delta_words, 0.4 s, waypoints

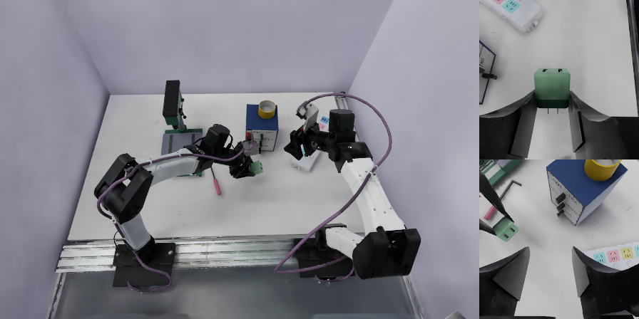R 181 718 490, -64 50 58, 69 3 73, 57. L 52 822 449, 90 44 4, 7 -5 -100, 41. Camera 954, 1 86 51, 100 -1 0

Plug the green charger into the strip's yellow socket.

R left 30 down 15 near 5 tipaway 2 ccw 17 tipleft 3 open 5 L right 8 up 30 away 36 tipaway 2 cw 10 tipright 15 close 41
